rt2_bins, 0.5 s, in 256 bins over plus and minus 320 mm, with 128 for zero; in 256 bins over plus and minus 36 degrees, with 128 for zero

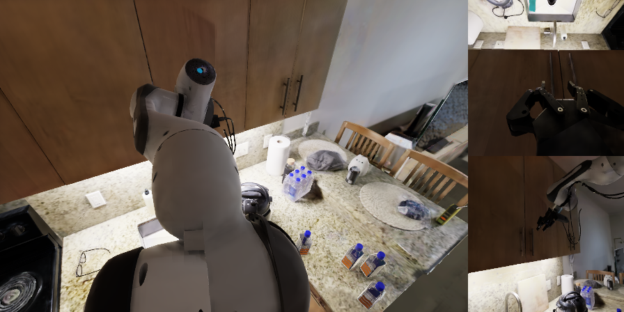R 643 -89 820, 74 12 -67, -15 99 0, 60. Camera -94 -19 1199, 73 -29 -62, -36 -93 1

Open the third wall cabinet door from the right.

0 149 131 109 126 137 127 141
